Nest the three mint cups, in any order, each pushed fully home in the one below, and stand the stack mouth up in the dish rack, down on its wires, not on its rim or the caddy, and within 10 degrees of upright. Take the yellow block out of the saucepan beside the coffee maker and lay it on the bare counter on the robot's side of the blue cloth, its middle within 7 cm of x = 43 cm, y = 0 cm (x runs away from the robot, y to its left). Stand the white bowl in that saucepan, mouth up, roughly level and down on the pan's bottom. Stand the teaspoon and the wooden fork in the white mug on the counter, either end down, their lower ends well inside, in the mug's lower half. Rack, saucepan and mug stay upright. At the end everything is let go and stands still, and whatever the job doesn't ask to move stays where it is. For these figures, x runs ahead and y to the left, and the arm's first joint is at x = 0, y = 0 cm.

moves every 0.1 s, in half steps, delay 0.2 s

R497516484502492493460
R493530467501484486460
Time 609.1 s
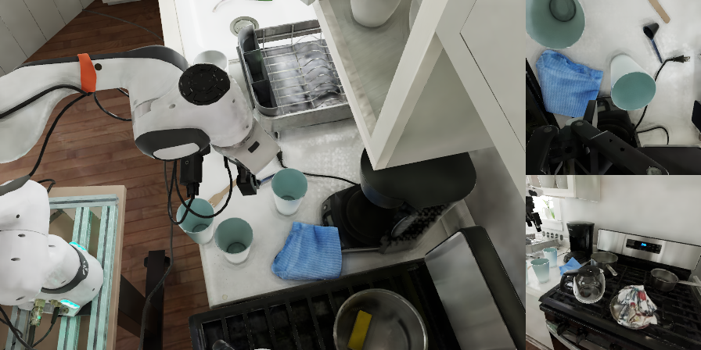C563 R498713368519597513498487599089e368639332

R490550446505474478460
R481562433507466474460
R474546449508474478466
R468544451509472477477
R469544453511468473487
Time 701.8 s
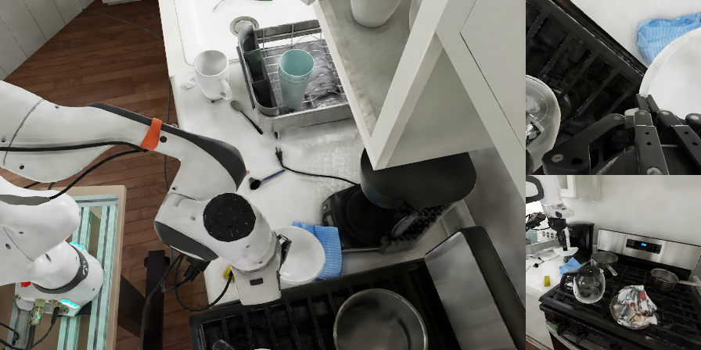C563 R510729314520598502559486579004e384640347

R572456452502514506497
R559460462504510505497
R562462459504510505497
R566462454504512505497
R572458449502514506497
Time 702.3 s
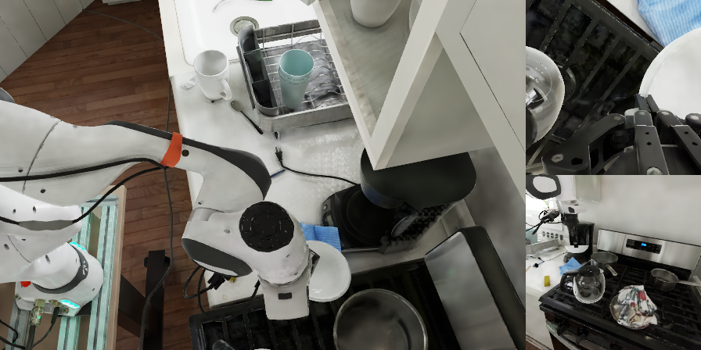C563 R521725306519598498566489574004e394640336

R558464460504510505497
R561464458504510505497
R563464454504512505497
R571460447502514506497
R559466462504510505497
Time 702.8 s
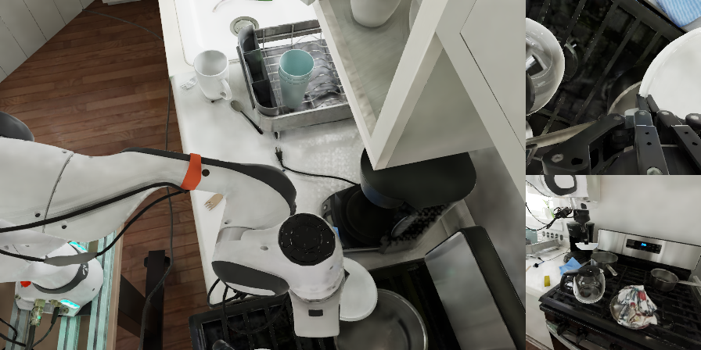C563 R531720296517598494572492569004e403643323

R562472459504512505497
R566478454502512506497
R561480455502512506497
R560498456504512507497
R552516463504512507497
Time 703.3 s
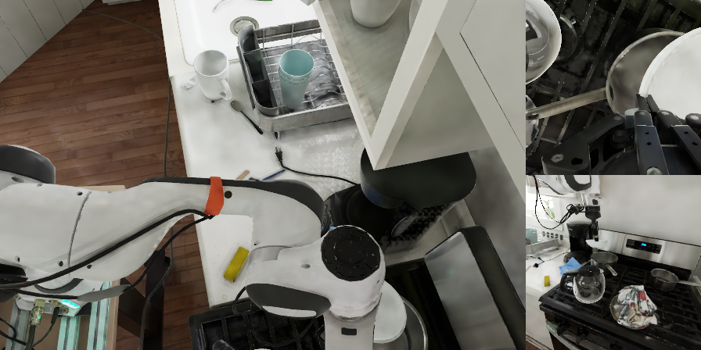C563 R543716287515598491578494563004e413649312

R538518471502510506497
R524526483502506506497
R511526491501504507497
R502524496501504507497
R497520497499502506497
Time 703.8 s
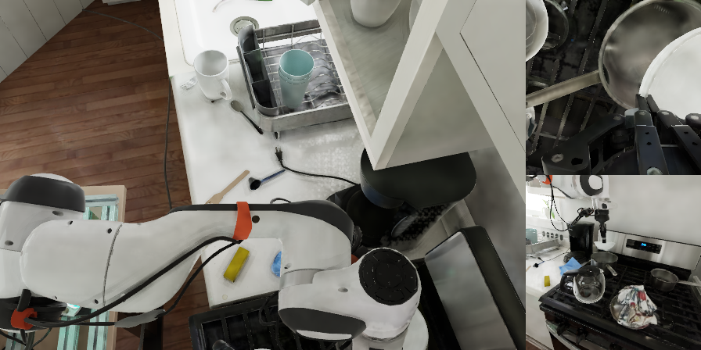C563 R551720282514599491582494557004e422656305

R497516497
R496514495498502504497
R498514494
R498516494
R499516496
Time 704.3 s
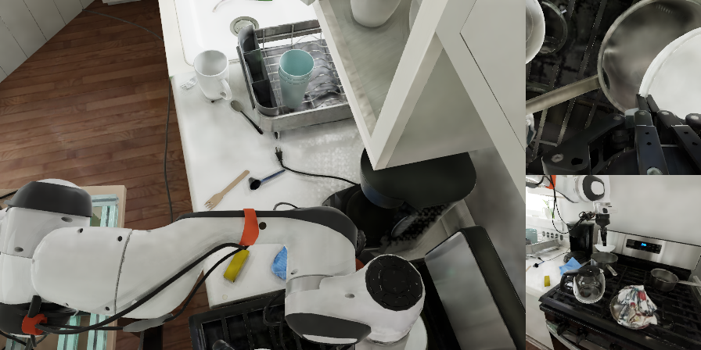C563 R551724282512599491583495556004e424658304

R499512496
R499506496
R497502497
R497500497
R497500497
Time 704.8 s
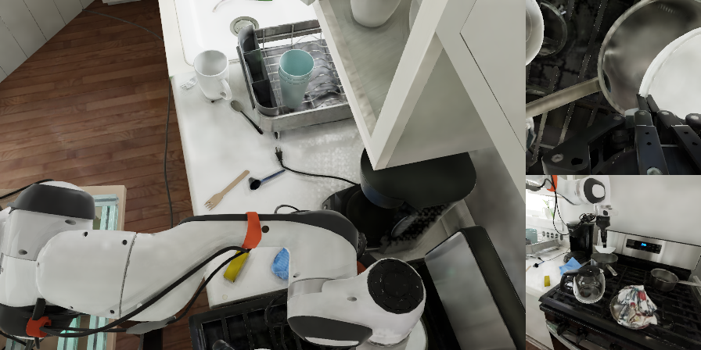C563 R551727282511599492583495555004e425658304

R497500497
R496498498
R494496499
R494494499
R494492499
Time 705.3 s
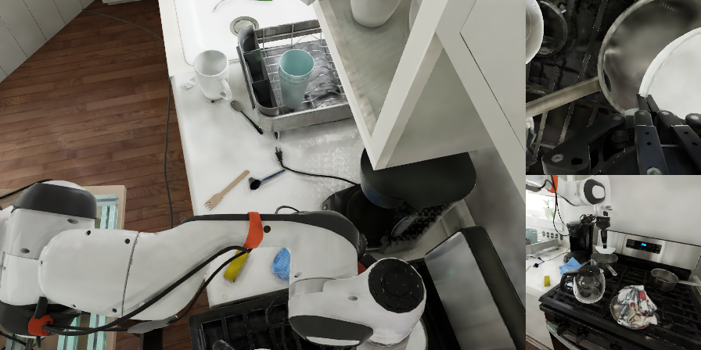C563 R551728281511599491583496555004e425658305

R494494502
R494496502
R495500504
R495504504
R494504505
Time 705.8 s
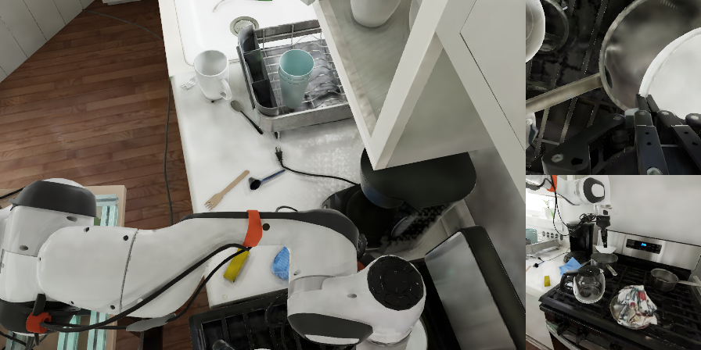C563 R551726281511599490583496555004e425658305

R495504504
R497502503
hold
hold
hold
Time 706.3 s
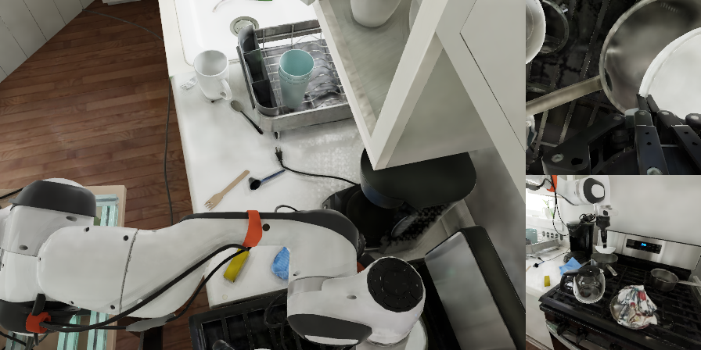C563 R551727281511599491583496556004e425658305

R498522501
R501544502
R505568503
R508582504
R511588504
R514586504
R515564503
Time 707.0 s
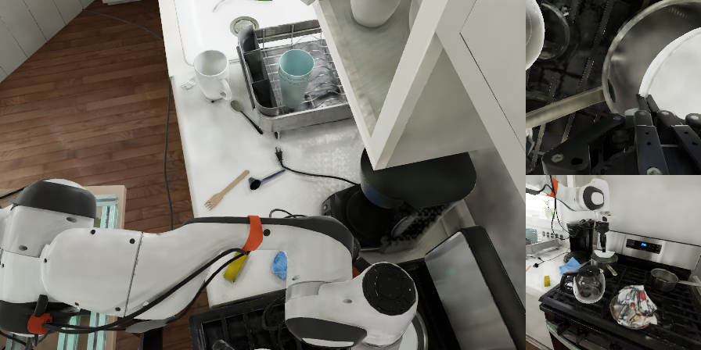C563 R550737282510599491582497557004e425658305

R517556502
R520546502497504497497
R520544502497504497497
R520536502496504498497
R520534502496504498497
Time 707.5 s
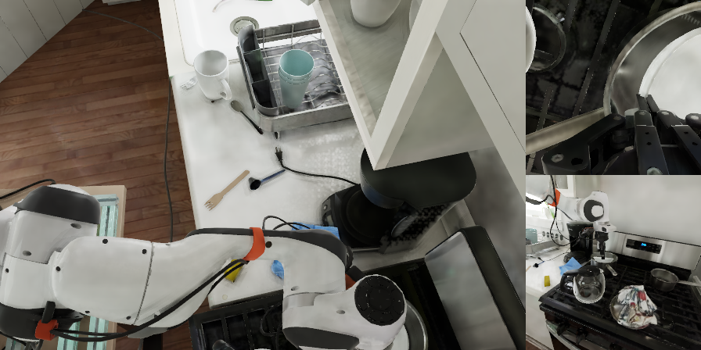C563 R549747282509599492582497557004e426659303

R521530501495504497497
R523528499495504497497
R521530501495504497497
R521530501495504497497
R521530501495504497497
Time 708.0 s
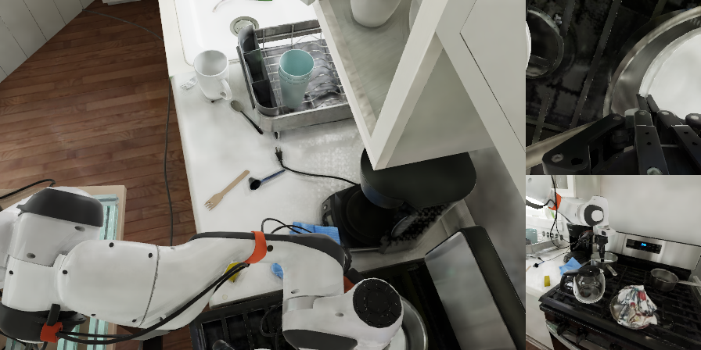C563 R549751282509599493582497557004e426660303

R521524501495502497519
R521518501495502497519
R521514501495502497516
R520514502496502498506
R518516500
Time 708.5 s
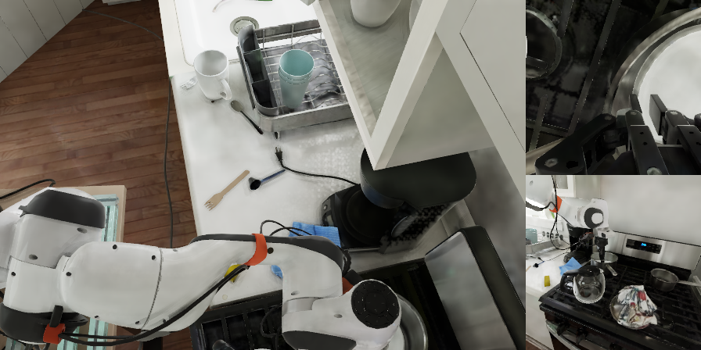C563 R549753282510599492582496556023e427661303

R518516500
R517514502
R515510503
R511504501
R509500498
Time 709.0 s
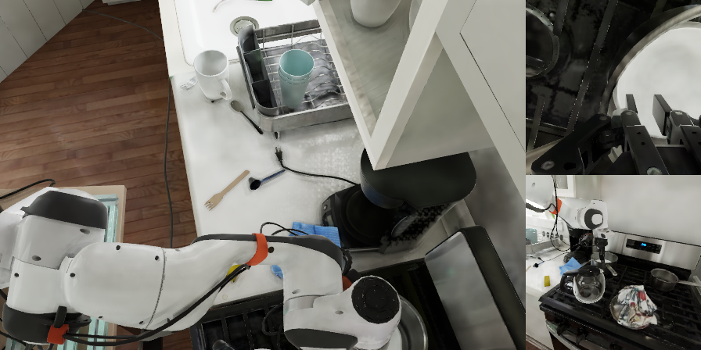C563 R550755282510599490583497556023e428661302

R504496499
hold
R497498503
R497498503
R494500502
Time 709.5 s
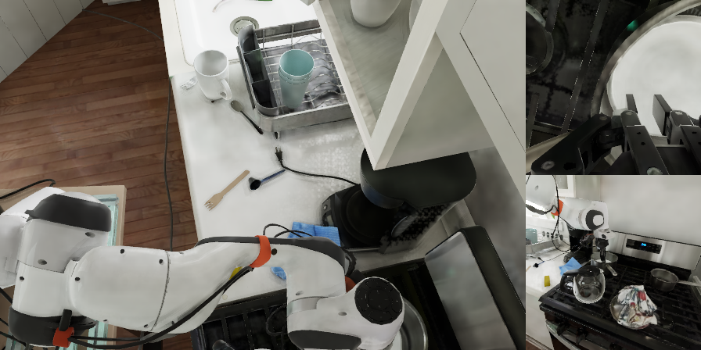C563 R552755282511599490583496556023e429663302

R494500499
R494500499
R494500499
R494500499
R494500499
R496500501
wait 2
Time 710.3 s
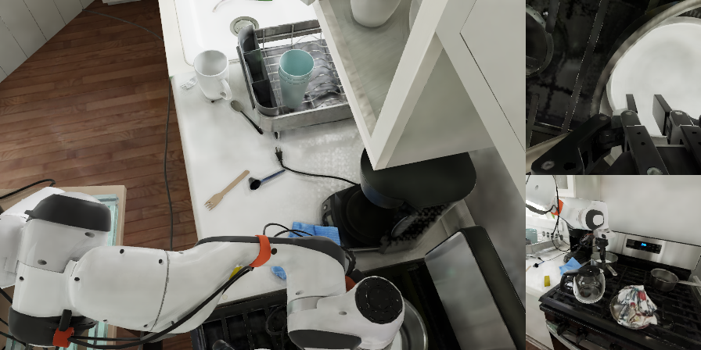C563 R552755282510599490583497556023e428662302

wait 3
R499476498
R499450498
R499422498500496500517
R497402500500494500517
R495390504504486502513
R493388511507480502500
R486412524508474504500
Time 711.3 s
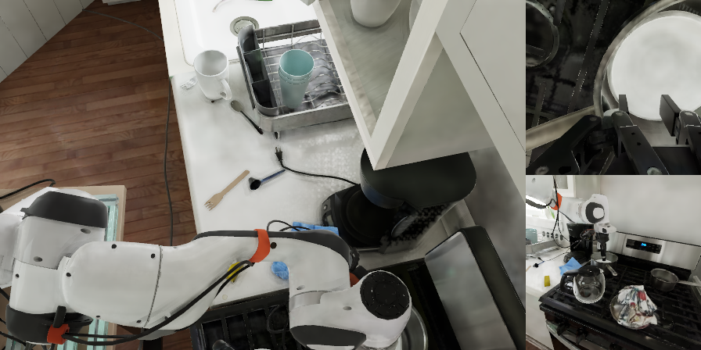C563 R552744281510599489582498557040e427661303

R481436534508472504500
R466472554508468506500
R455498571509464508500
R457508558508472506500
R449516560506472508500
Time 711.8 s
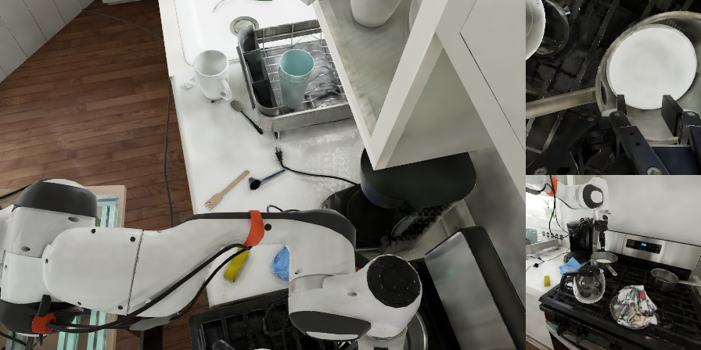C563 R549732288508599493572499569040e425658305

R441518564505470506500
R436520573505466506500
R449512555505474503500
R450512556504474502500
R450514559504470502500
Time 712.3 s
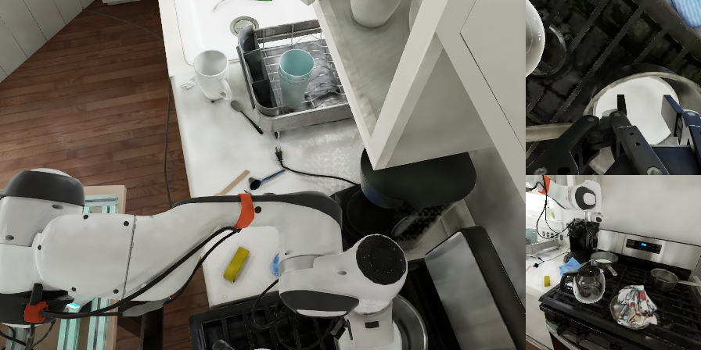C563 R541737300502600498559501581040e421654308

R446520570506466501500
R458514553504474499500
R456514554504474499500
R453514556504472499500
R449516567504468499500
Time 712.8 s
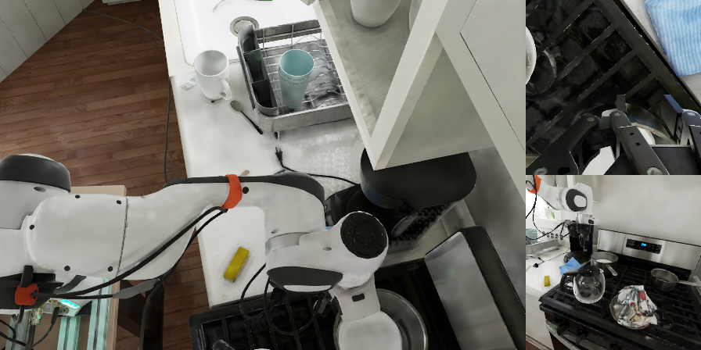C563 R533741311497600500545502589040e417650312

R459510551503474497500
R458510553502474499500
R456512557503472500500
R452516568503468500500
R462510552503474497500
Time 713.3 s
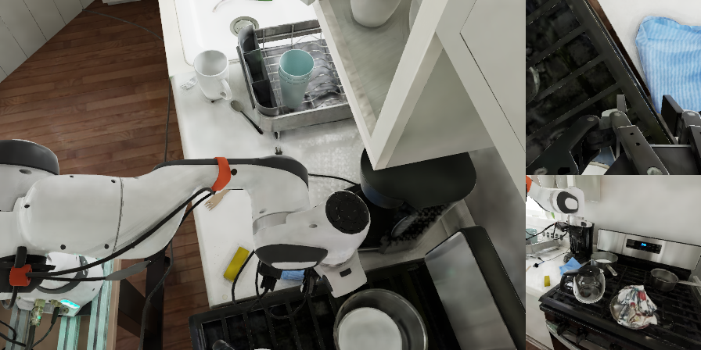C563 R526744321493600500530502595040e414648316

R462510555503474497500
R459510557503472497500
R455514568504468499500
R468508552503476497500
R466508554502474499500
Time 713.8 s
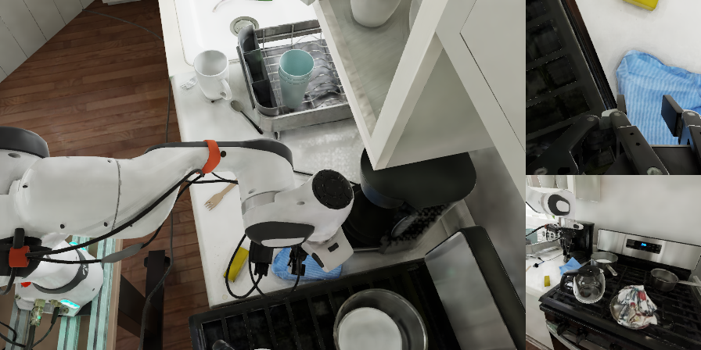C563 R516749334488599500511501599040e411646321

R466510559502472499500
R459514570502468499500
R469508557503474497500
R467508558502474496500
R467508561503472497500
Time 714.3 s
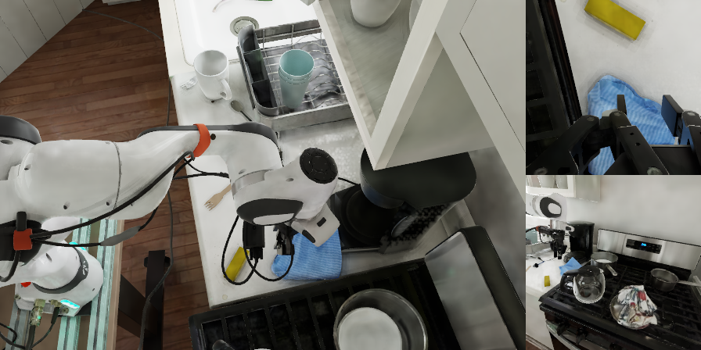C563 R508753346483599498494501600040e410645324

R460514571502468499500
R472508557502474496500
R471510560500474497500
R470510561500470497500
R463514569500466500500
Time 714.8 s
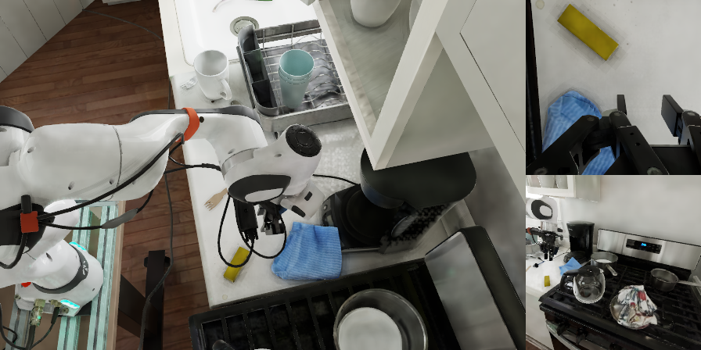C563 R500757357480598494478501597040e409644328

R476508553500474497500
R475510554500472497500e485494533
R475512554499470498500
R470516564499466498500
R480510548497472497500
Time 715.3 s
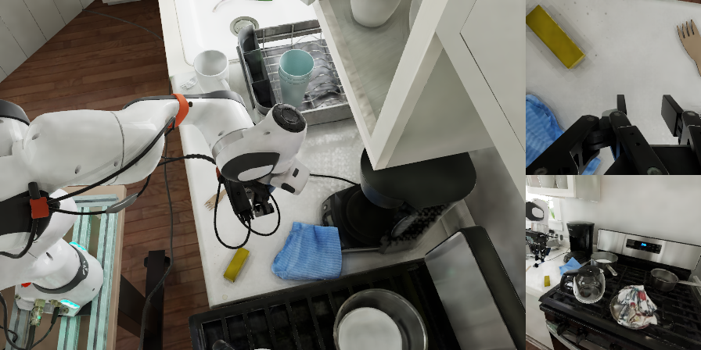C563 R492761369477597491462500592040e408644331

R479514551499470498500
R476516556500468500500
R471520568500466503500
R480516555501472502500
R481520552501474502500
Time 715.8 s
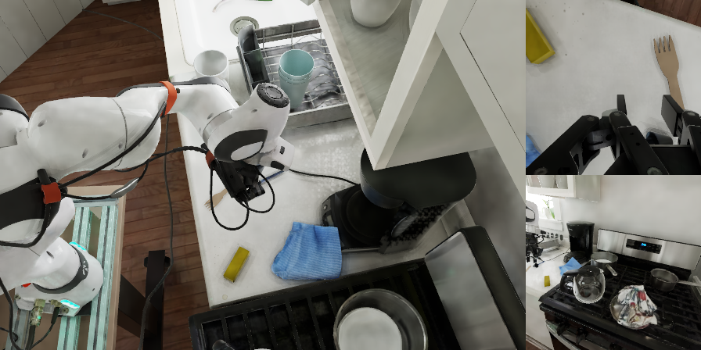C563 R484764379477596484446501584040e410644333

R486520545501476502500
R484522544500478503500
R489516537501482502500
R497518528501488502500
R504520520502490499500
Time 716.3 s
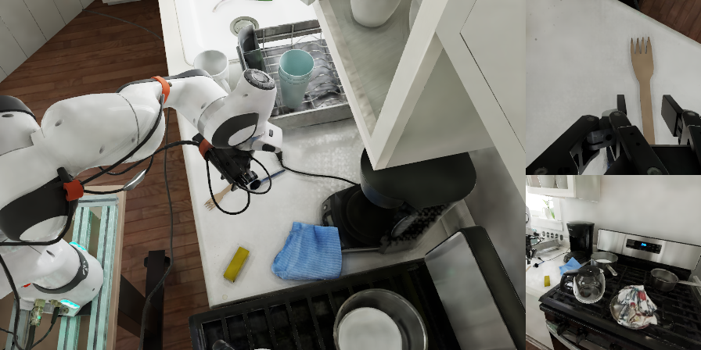C563 R479769387477595480434500575040e414646334

R507522515502492499500
R507522515
R510520515502496499500
R510520515
R513520515502496496500e515508511
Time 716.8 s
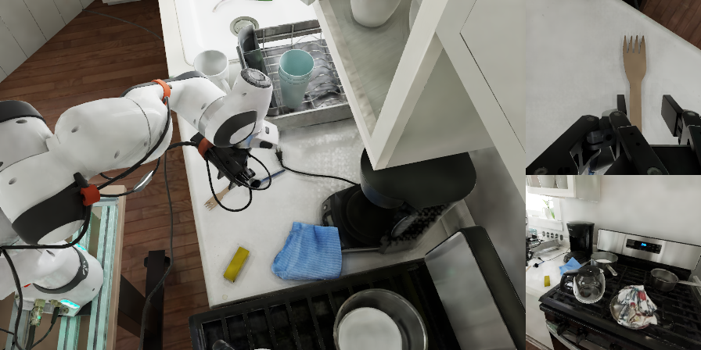C563 R477772388476595478430499572040e417648333

R513518515
R517512514501498494500
R520506515502498493500
R520502515502500493500
R521500513505502493500
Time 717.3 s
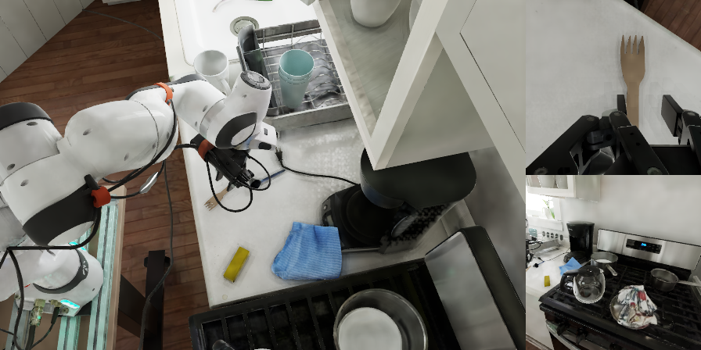C563 R476775389475594477429499570040e420649333

R521500513505502493500
R521500513505502493500
R517500512
R509498508
R504498505
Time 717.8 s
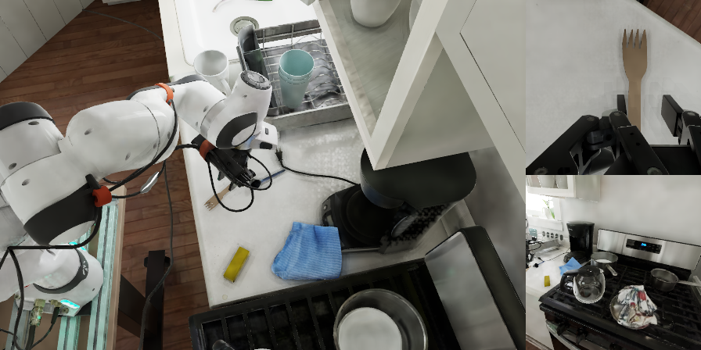C563 R478776390477595478429499570040e420649333

hold
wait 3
R499504498
R500510497
R502516499
R502522499
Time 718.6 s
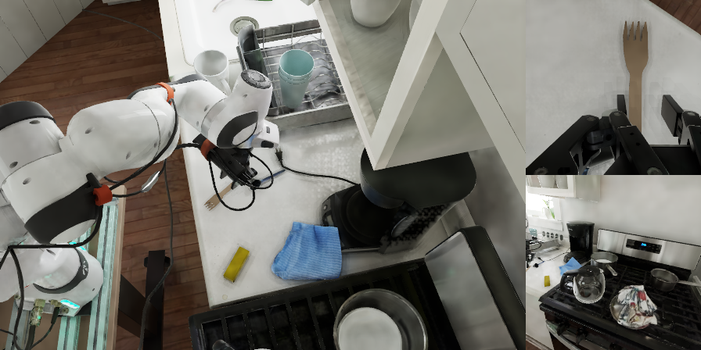C563 R479776390478595479429499571040e420649334

R500520500
R498524501
R497526500
R497524500
R497526500
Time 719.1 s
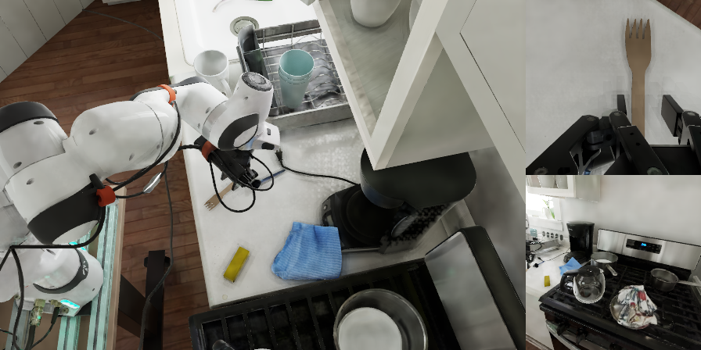C563 R479778390478595479429500571040e421650334

R497528500
R497528500
R496530501
R496530501
R496528501
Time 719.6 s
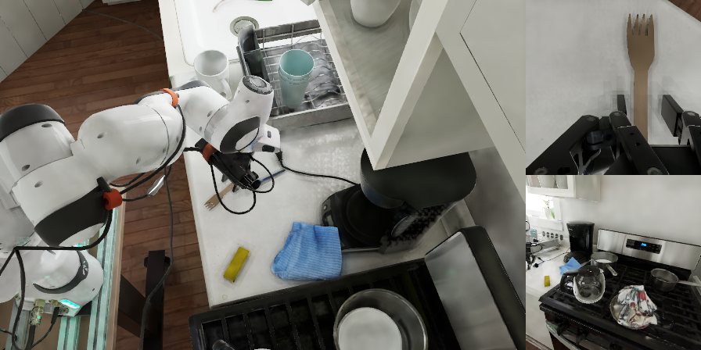C563 R480780390478595479429500571040e423651333

R494522499
R500500500
R500500500500500500500
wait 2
R500500500500500500461
R500500500500500500461
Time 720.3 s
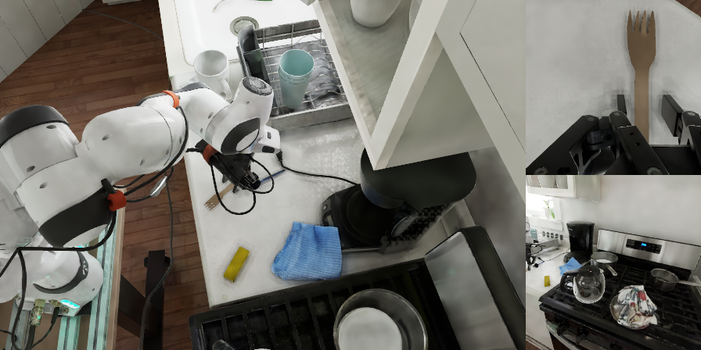C563 R480781390478595479430500571040e424652333

R499500498500500500465
R496500498500500500476
R496500498500500500486
R496500498500500500489
R496500498500500500489
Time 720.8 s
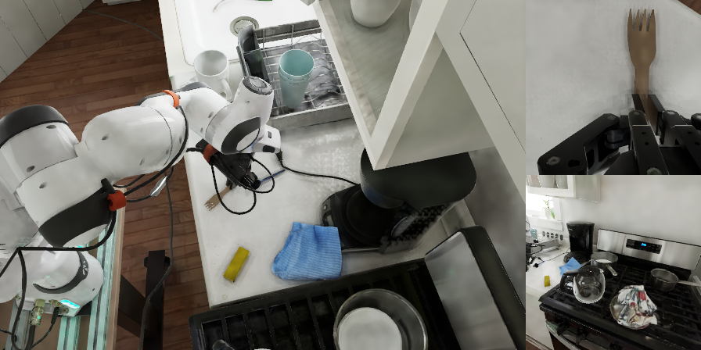C563 R480781391479595479430500571012e424652333

R496500498500500500489
R496500498
R496500498
R496500498
R496500498
R493478495
R492454494
R491440502503496497490
R488432510506492498490
R483430530514484491490
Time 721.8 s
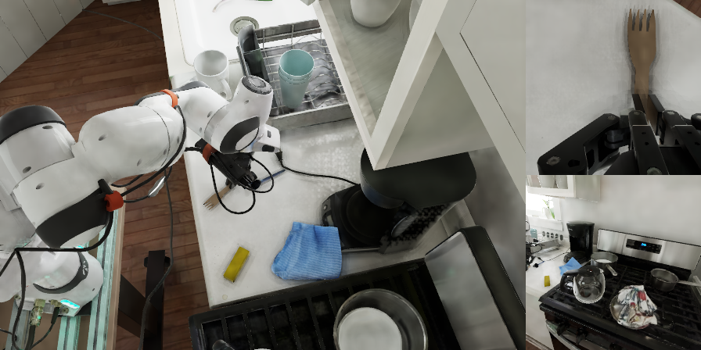C563 R480778391480596480430500572012e421650333

R481430549521476488490
R481430565528470480490
R482428569529468476490
R485428570530466473490
R491426567529466469490
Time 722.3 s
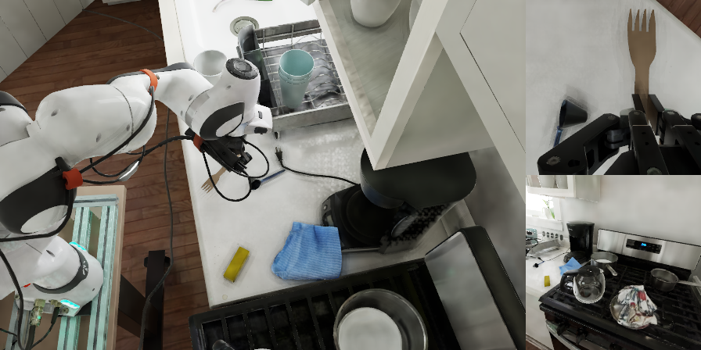C563 R477767404487599495423493563012e406644339

R495422569527464467490
R494418575530464467490
R493414583534464469490
R493414589538464474490
R490416591541464477490
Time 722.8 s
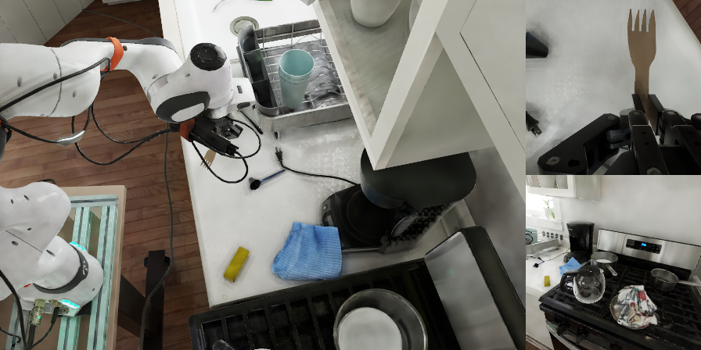C563 R473756418501599514411494546012e383640350

R486418594542464481490
R482420598544464484490
R480420602545464486490
R478422603545462489490
R478420606546462490490
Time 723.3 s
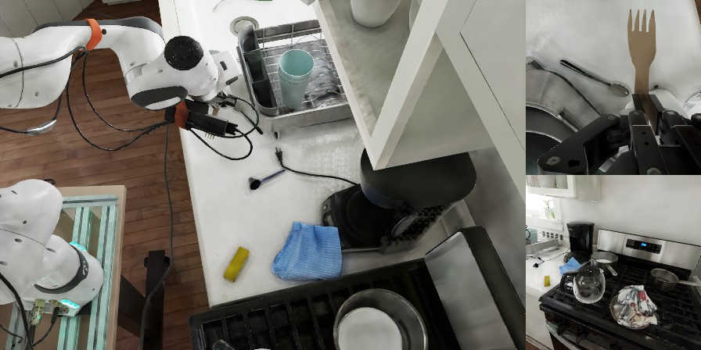C563 R471742434508592539404497527012e373640350

R481418609548462492490
R482416613549462493490
R481418616549462493490
R481418619550460495490
R485440592538468500490
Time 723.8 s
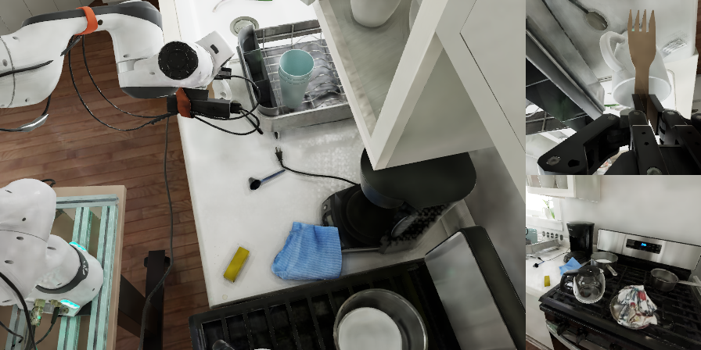C563 R468730450504578562400500507012e373640348

R491458564525476503490
R496474542517484504490
R494478533514488504490
R491478530511488504490
R490478529511490504490
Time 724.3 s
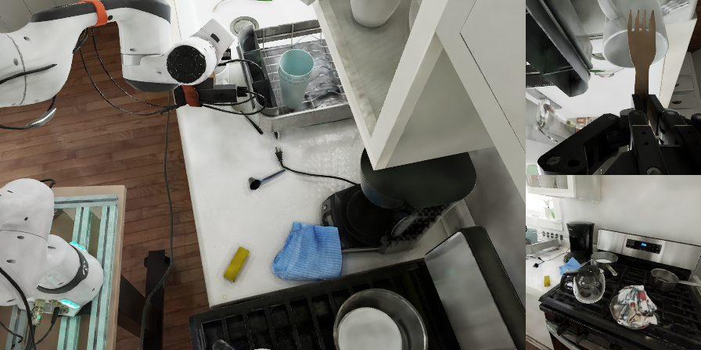C563 R467725458500570571400502498012e378639347

R493482524508492504490
R497490515507494502490
R499496508
hold
hold
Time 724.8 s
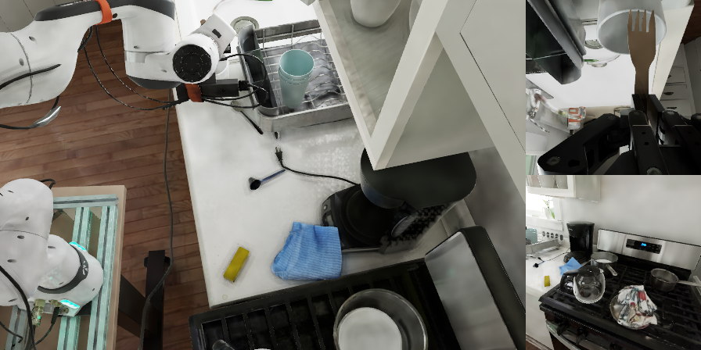C563 R466722461495567574400500493012e380639346

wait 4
R499500496
R499500496
R499500496
R499500496
R499500496
R499500496
R499500496
R499502496
R499502496
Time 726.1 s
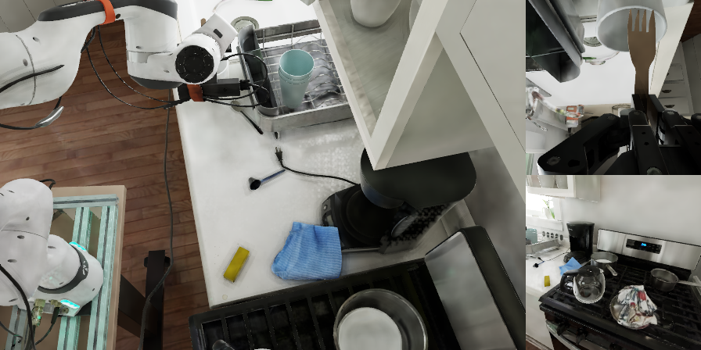C563 R466722462495566575400500493012e381639346

R499504496
R500502497
hold
hold
hold
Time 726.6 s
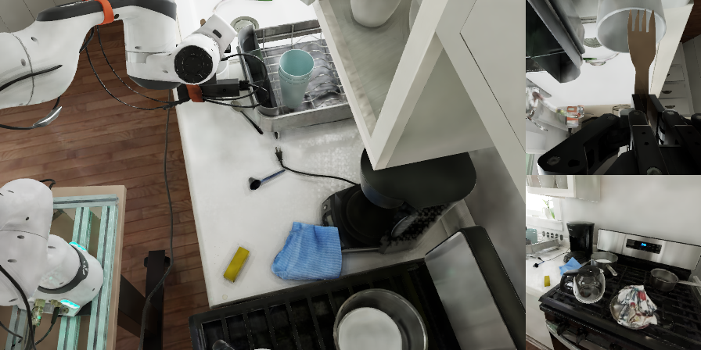C563 R466722461495567574400500493012e381639347

R500502526
R499504552
R499506584
R502508607
R507508590
R511518576
R518528563
R518544547
